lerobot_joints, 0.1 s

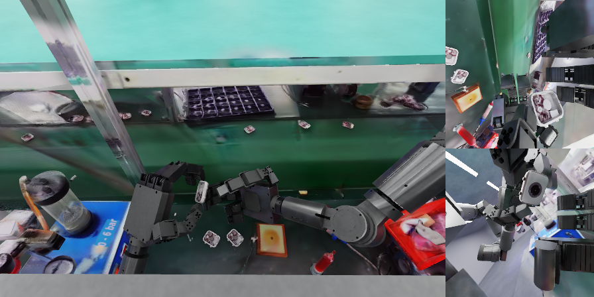R joints -19 80 125 102 -29 -54 58, 317 22 280, -28 89 36, -16 -41 90, 64, tips -59 -55 144, -76 -128 142, -53 -148 141, -6 -90 64. L joints -73 -81 -32 106 142 -52 33, 318 69 293, 29 -77 -57, 95 13 29, 37, tips -56 87 124, -69 146 128, -34 142 124, -11 105 32. Torso joints 88. Base. Camera 59 2 755, 66 1 -75, 0 -100 0
{"right_j1.pos": -19.0, "right_j2.pos": 79.6, "right_j3.pos": 125.0, "right_j4.pos": 102.3, "right_j5.pos": -29.2, "right_j6.pos": -53.6, "right_j7.pos": 57.9, "right_grip.pos": 52, "right_thumb_x.pos": -59.3, "right_thumb_y.pos": -55.1, "right_thumb_z.pos": 143.6, "right_index_x.pos": -76.1, "right_index_y.pos": -128.2, "right_index_z.pos": 142.2, "right_middle_x.pos": -53.0, "right_middle_y.pos": -148.5, "right_middle_z.pos": 140.8, "right_ring_x.pos": -5.6, "right_ring_y.pos": -90.1, "right_ring_z.pos": 64.1, "left_j1.pos": -73.0, "left_j2.pos": -80.9, "left_j3.pos": -31.6, "left_j4.pos": 105.9, "left_j5.pos": 141.9, "left_j6.pos": -51.9, "left_j7.pos": 33.0, "left_grip.pos": 28, "left_thumb_x.pos": -56.4, "left_thumb_y.pos": 87.1, "left_thumb_z.pos": 124.1, "left_index_x.pos": -69.4, "left_index_y.pos": 146.1, "left_index_z.pos": 127.9, "left_middle_x.pos": -34.4, "left_middle_y.pos": 142.4, "left_middle_z.pos": 123.6, "left_ring_x.pos": -11.1, "left_ring_y.pos": 104.7, "left_ring_z.pos": 32.1, "t1.pos": 87.8, "forward.pos": 0.0, "left.pos": 0.0, "turn_left.pos": 0.0}

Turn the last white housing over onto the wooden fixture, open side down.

{"right_j1.pos": -19.2, "right_j2.pos": 79.6, "right_j3.pos": 125.0, "right_j4.pos": 101.8, "right_j5.pos": -30.0, "right_j6.pos": -53.2, "right_j7.pos": 57.9, "right_grip.pos": 54, "right_thumb_x.pos": -59.3, "right_thumb_y.pos": -55.3, "right_thumb_z.pos": 143.5, "right_index_x.pos": -76.1, "right_index_y.pos": -128.2, "right_index_z.pos": 142.2, "right_middle_x.pos": -53.0, "right_middle_y.pos": -148.5, "right_middle_z.pos": 140.8, "right_ring_x.pos": -5.7, "right_ring_y.pos": -90.0, "right_ring_z.pos": 63.8, "left_j1.pos": -73.1, "left_j2.pos": -81.0, "left_j3.pos": -31.6, "left_j4.pos": 105.6, "left_j5.pos": 142.0, "left_j6.pos": -52.2, "left_j7.pos": 32.8, "left_grip.pos": 27, "left_thumb_x.pos": -56.3, "left_thumb_y.pos": 86.4, "left_thumb_z.pos": 124.8, "left_index_x.pos": -69.5, "left_index_y.pos": 146.3, "left_index_z.pos": 128.0, "left_middle_x.pos": -34.2, "left_middle_y.pos": 142.0, "left_middle_z.pos": 123.5, "left_ring_x.pos": -11.1, "left_ring_y.pos": 104.7, "left_ring_z.pos": 32.2, "t1.pos": 87.8, "forward.pos": 0.0, "left.pos": -0.1, "turn_left.pos": 0.0}
